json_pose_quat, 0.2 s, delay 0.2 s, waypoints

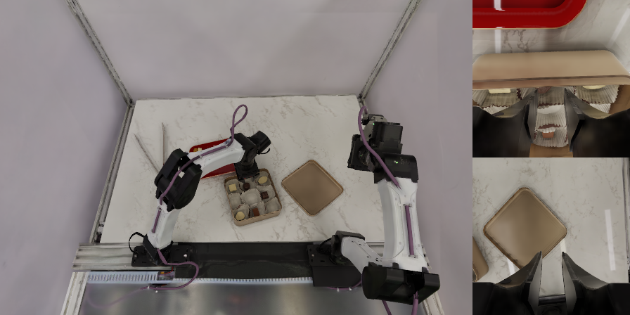R 247 -339 250, 66 -9 -75, -13 -99 0, 23. L 282 -2 52, 19 1 -98, 26 -96 4, 30. Camera -164 13 974, 51 3 -86, 0 -100 -3
{"right": {"position": [0.247, -0.339, 0.250], "rotation": [0.024, 0.932, -0.062, 0.356], "gripper": 0.023}, "left": {"position": [0.282, -0.002, 0.052], "rotation": [0.009, 0.986, 0.132, 0.097], "gripper": 0.030}}

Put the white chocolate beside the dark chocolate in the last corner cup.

{"right": {"position": [0.247, -0.338, 0.251], "rotation": [0.023, 0.933, -0.061, 0.354]}, "left": {"position": [0.322, 0.024, 0.105], "rotation": [0.045, 0.973, 0.172, 0.149], "gripper": 0.031}}
